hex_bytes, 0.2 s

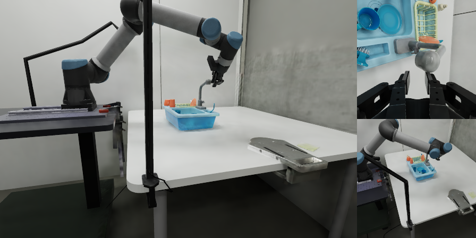R 214 18 1051, -16 71 69, -16 -71 69, 26. Camera 290, 0 23 97, 100 -1 0

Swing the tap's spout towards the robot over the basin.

8797F17F37C981E7E4B2E
